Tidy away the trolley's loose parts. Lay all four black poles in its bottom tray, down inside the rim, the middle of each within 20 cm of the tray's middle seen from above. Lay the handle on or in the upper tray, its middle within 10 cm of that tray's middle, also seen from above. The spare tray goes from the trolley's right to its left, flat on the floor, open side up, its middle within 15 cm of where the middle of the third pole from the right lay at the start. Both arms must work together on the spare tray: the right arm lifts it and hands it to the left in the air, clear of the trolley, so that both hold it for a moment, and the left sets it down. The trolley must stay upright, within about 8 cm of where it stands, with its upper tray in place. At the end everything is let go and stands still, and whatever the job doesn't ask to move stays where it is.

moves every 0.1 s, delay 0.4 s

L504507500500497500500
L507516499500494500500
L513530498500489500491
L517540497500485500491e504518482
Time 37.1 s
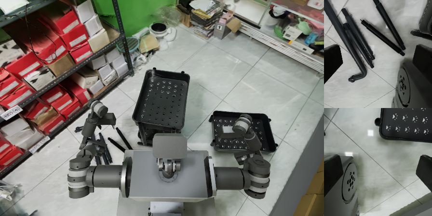C559 R606779356498600501600502503086e636752321 L402781378499600499600501505086e386752333

L520550496500482500487e507521477
L522556496500481500489
L522560496500482500485
L521560496500483500487
L517560496500485500484
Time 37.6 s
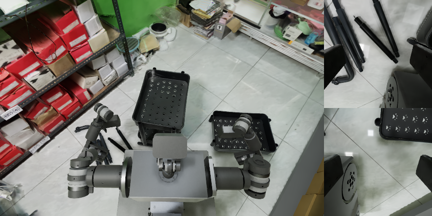C559 R606779356498600501600502503086e636752321 L411800378500600501595500531071e390759326

L516560496500487500487
L512554497500491500500
L508548497499494500500
L504535497499496500500
L500524497
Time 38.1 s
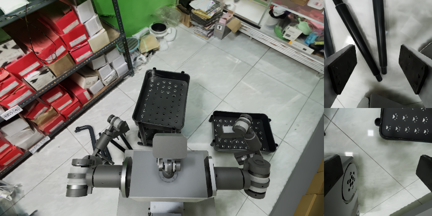C559 R606779356498600501600502503086e636752321 L421831377500600502582499557047e397768315

L500512498
L500503498
L499502498
L499502498
L500502498
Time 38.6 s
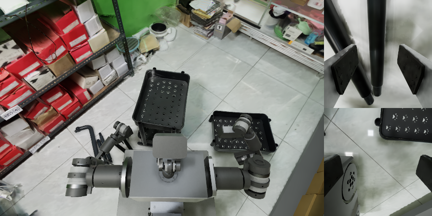C559 R606779356498600501600502503086e636752321 L422845376500600501580500561047e400770312

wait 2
L500507499
L501514499
L501519499
L501522499
L501520499
L500516499
L500508500
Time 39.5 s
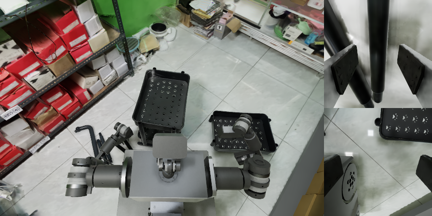C559 R606779356498600501600502503086e636752321 L423850376500600501579499561047e400770312

hold
hold
hold
L500500500500500501466
L500500500500500501466
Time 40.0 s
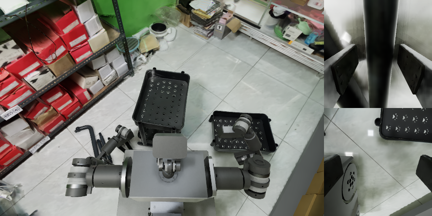C559 R606779356498600501600502503086e636752321 L423857375500600501579500561047e401770312

L500500500500500500486
L500500500500500500486
L500500500500500500486
L500492502
L499484504
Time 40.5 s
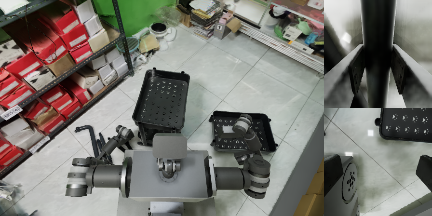C559 R606779356498600501600502503086e636752321 L423857376500600501579500561027e401770312

L500474509502501497490
L500468514504502495490
L506461526509503489490
L511455535512505484490
L517456541514506479490
L523460546516507476490
L528464545517507474490
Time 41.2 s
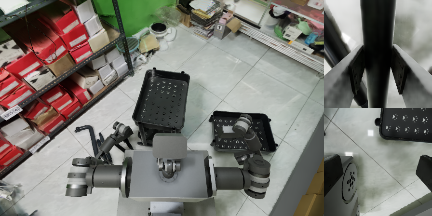C559 R606779356498600501600502503086e636752321 L425840384512599509581484557027e397769313

L532468543516507473490
L540471539515507474490
L548472536514507473490
L557478526512507476490
L563483518511507479490
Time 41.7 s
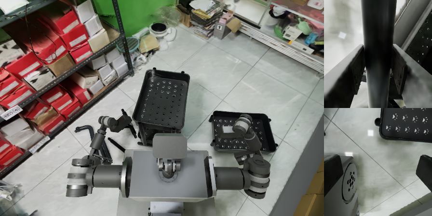C559 R606779356498600501600502503086e636752321 L440820407558575531568434533027e394765317

L566492506508506484490
L567499498506504488490
L565508490504503492490
L562515484501502495490
L552524482499500500490
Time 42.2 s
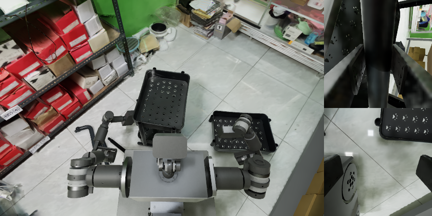C559 R606779356498600501600502503086e636752321 L469812417584543534542410510027e403762325

L543529482497498504490
L529534485496498507490
L518536489495497508490e507499502
L508531494495496508490e501499504
L501527497495497508490
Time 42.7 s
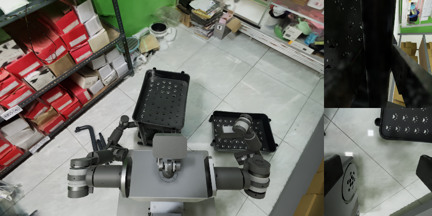C559 R606779356498600501600502503086e636752321 L499822409587538533538408507027e417761327

L498522499497497507490
L497518500497497506490
L497514500497498504490e499493510
L497510501498499503490e498492512
L497506501499499502514
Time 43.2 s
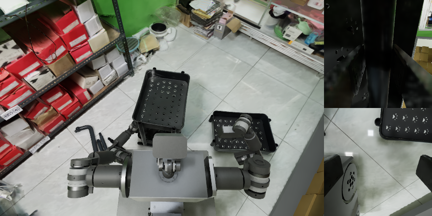C559 R606779356498600501600502503086e636752321 L503839405578553533550416519027e422761327

L500501501500500501513
hold
hold
hold
hold
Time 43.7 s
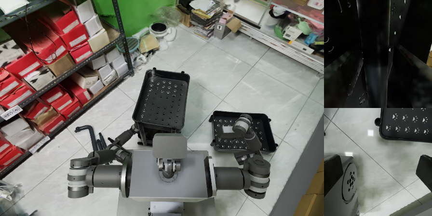C559 R606779356498600501600502503086e636752321 L503843405574558533554419522040e422759330

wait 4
L499493495498502497500
L498486491497503494500
L496479487495504492500
L494474483493506491500
L491468482492507489500
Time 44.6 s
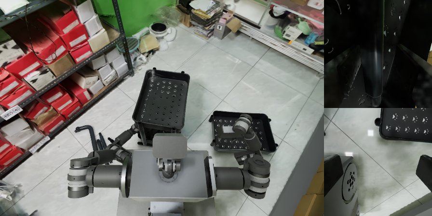C559 R606779356498600501600502503086e636752321 L503842405575558531553418522040e421759329

L489464481492508487500e475500502
L482461487492507487500e475495507
L476459493492506487500
L468468505497503491500
L461478516502501495500
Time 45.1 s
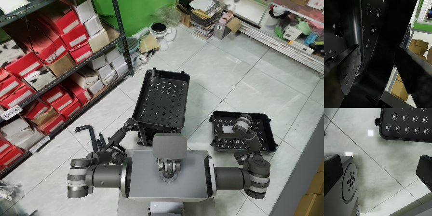C559 R606779356498600501600502503086e636752321 L498824395590542513537412529040e410761328

L451489516506497503500
L443495516509493510500
L440506497508490518500
L439511483505487524500
L443521471501486527505
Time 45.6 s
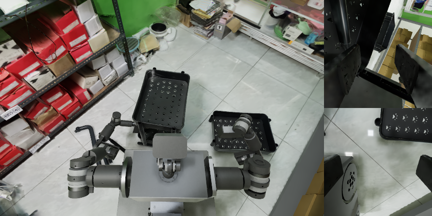C559 R606779356498600501600502503086e636752321 L477810401592536513532409527040e395760325

L448526466498486527505e479509447
L454531462493486526500e498511456
L460531463490485525500
L465532461487486524500
L469533459485486522500
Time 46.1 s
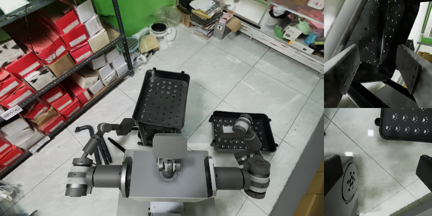C559 R606779356498600501600502503086e636752321 L446819390561572535561430538044e379766303

L474531462484487519500
L479529464483488516500
L483525467484489513500
L486522471485490511500
L490517479489493507500
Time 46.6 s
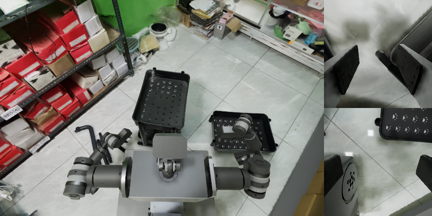C559 R606779356498600501600502503086e636752321 L430835371521595524568468566044e384771293

L494511486492495505500
L497505493496498503500e509502502
L500501498
hold
hold
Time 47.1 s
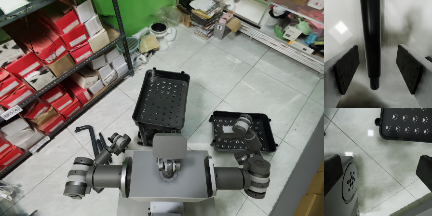C559 R606779356498600501600502503086e636752321 L423846357500600502558499581044e391773295

hold
L496506503
L492512506
L491518506
L492521506
L496519504
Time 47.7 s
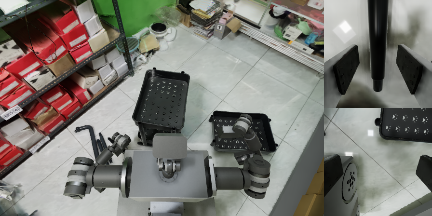C559 R606779356498600501600502503086e636752321 L422848358500600501558499581044e393773296

L499517501
L500509500
hold
hold
hold
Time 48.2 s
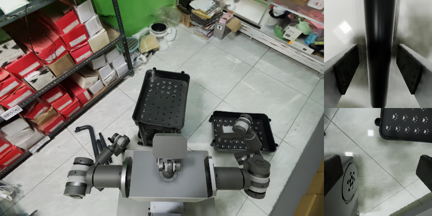C559 R606779356498600501600502503086e636752321 L419857360499600501558500581044e392773297

L500500500499500500468
L500500500499500500468
L500500500500500500486
L500500500500500500486
L500500500500500500486
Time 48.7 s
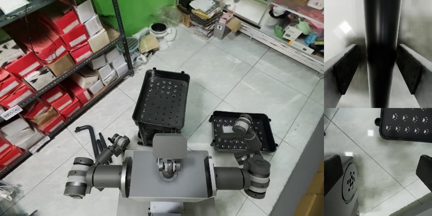C559 R606779356498600501600502503086e636752321 L419858360500600501558500581027e392773297

L499491502
L498483504
L499475511503501497490
L499468517505503496490
L503463529508506493490
L508459541512509489490
L514462550514511486490
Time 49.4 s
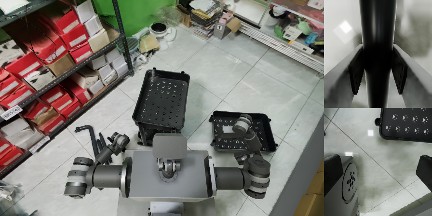C559 R606779356498600501600502503086e636752321 L419851362502600502559497581027e391772299

L518464556516512483490
L524467557517512480490
L528470556516512479490
L535471553516512477490
L541471550515513475490
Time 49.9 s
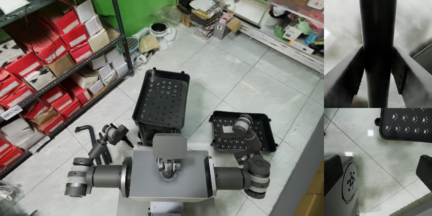C559 R606779356498600501600502503086e636752321 L425830385526594522568466564027e385768305

L551475539513512476490
L558478530512509476490e529495528
L565481518511507479490e536499520
L568488506509506482490
L568498496507504486490
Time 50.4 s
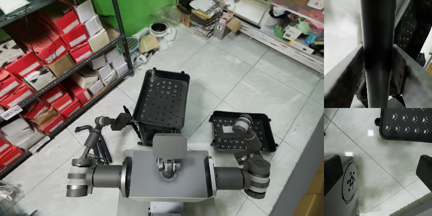C559 R606779356498600501600502503086e636752321 L446815412569564534556423531027e386763317

L567503491505502489490
L562513487503501494490
L556519486502499498490
L543528485499499504490
L531535486496499508490
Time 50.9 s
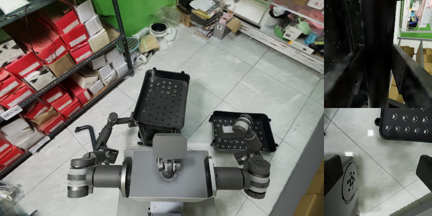C559 R606779356498600501600502503086e636752321 L485813413588533533531406511027e406763325

L516535491496499510490
L505533494496499510490
L499528496496499509490
L497522498496499508490e496495510
L496518499497500507490e494494512
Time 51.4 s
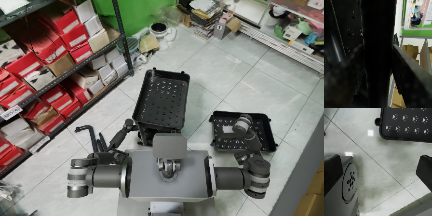C559 R606779356498600501600502503086e636752321 L502830406583544533541410516027e417763325

L494516499497501506490
L495512500497500505490
L496510500498500504490
L498505500500500502514
L500500501500500500513
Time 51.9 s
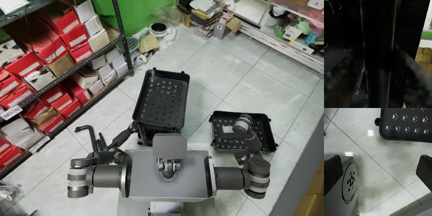C559 R606779356498600501600502503086e636752321 L500841405576557530553418522027e418761328

hold
hold
hold
hold
hold
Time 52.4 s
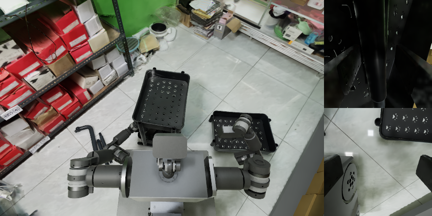C559 R606779356498600501600502503086e636752321 L499844404574560529555420524040e419759331

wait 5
L501495493499502498500
L504489486498505496500
L504484481498508494500
L504479477497510492500
L502472475497512491500
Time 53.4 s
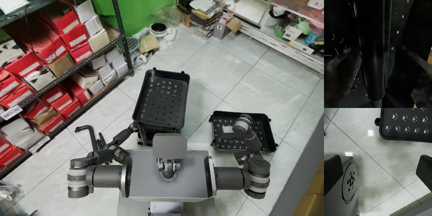C559 R606779356498600501600502503086e636752321 L500841404576558528554419523040e418759330

L499467474497513490500
L489465485499513490500
L480464496501513491500e484481523
L468468515506509495500
L458473527510505497500
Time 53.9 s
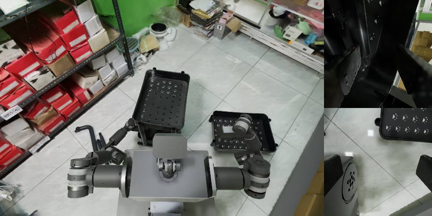C559 R606779356498600501600502503086e636752321 L502829391588547508545413517040e412759331

L450481534512500500500
L447486538513497503500
L446496527512494507500
L467498512507494506500
L463503504509493508500
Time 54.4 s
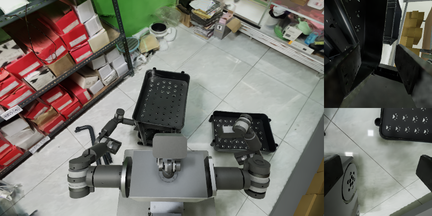C559 R606779356498600501600502503086e636752321 L483813399592539501539408499040e403752338

L448508495508487514500
L465508490503490510500
L465511482503490511500e478516453
L453516470499484517500e473515437
L450523456495483519500
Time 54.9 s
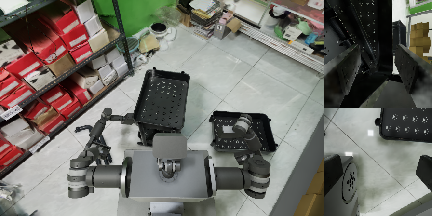C559 R606779356498600501600502503086e636752321 L456813406582552524556417491040e385758322

L453524451491485517504
L455526450487487516500
L457526450484490514500
L459525450483492513500
L461524447482494512500
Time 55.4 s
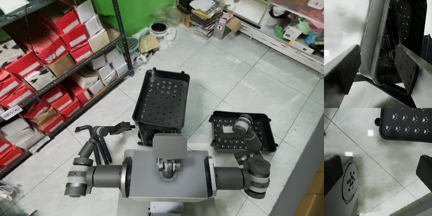C559 R606779356498600501600502503086e636752321 L433822387554575537576437517043e372764296

L463523446481495511500
L466522445481497510500e496497488
L468520444482499509500e497498488
L472517445484499508500
L475515447485500508500
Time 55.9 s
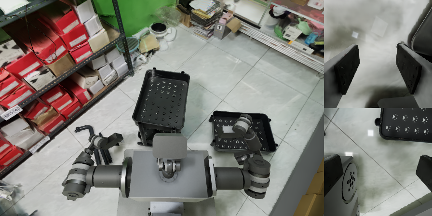C559 R606779356498600501600502503086e636752321 L413834362532593517583464542043e368763285

L479513453487501507500
L483511458489502506500
L488508468492501504500
L491505477495501503500e503501490
L495502488498501502500e504502493
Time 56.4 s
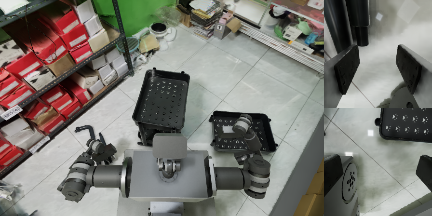C559 R606779356498600501600502503086e636752321 L397844332516598487587493549043e365761278

L499501497
hold
hold
hold
L502507497
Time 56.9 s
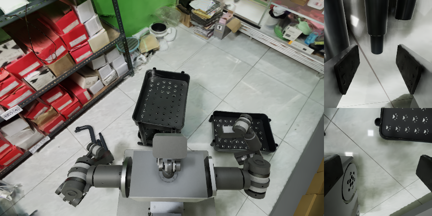C559 R606779356498600501600502503086e636752321 L394846323511597480588500548043e365760274

L503515493502500501500
L502516494505500503500
L501515496507500504500
L500513498508500505500
L500512500509500506500
L499511500508500505500
L500509499507500504500
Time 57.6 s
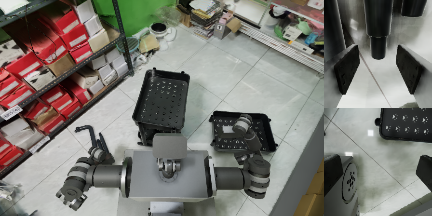C559 R606779356498600501600502503086e636752321 L394853321506599488588500548043e368761268

L500505500504500502500e510501487
L501501499e506501495
hold
hold
hold
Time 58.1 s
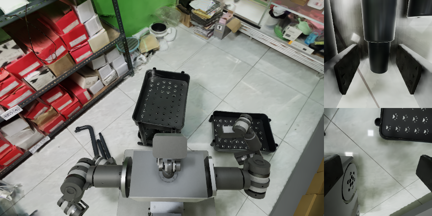C559 R606779356498600501600502503086e636752321 L394858321500600500588501548043e371761261

L499500500500500500465
L499500500500500500465
L500500500500500500487
L500500500500500500488
L500500500500500500488
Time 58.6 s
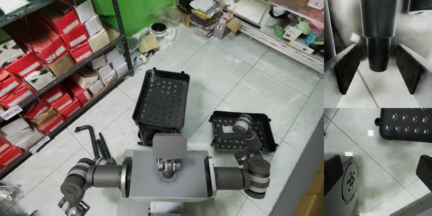C559 R606779356498600501600502503086e636752321 L394857321500600500588500548022e373762260

L500500500500500500488
L500492503
L500484506
L502479514500501498490
L505475522500502496490
L510474535501502493490
L516474544501502490490e511514535
L521475554501503488490e505511550
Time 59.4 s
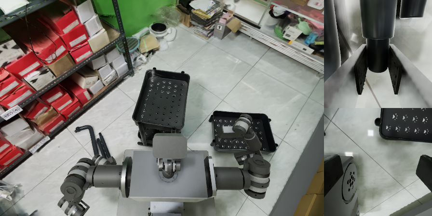C559 R606779356498600501600502503086e636752321 L395850325502600499588499547021e373763265

L524477560500503487490
L526479563501503487490
L528480564501503486490
L529482562501503485490
L530483561501502485490
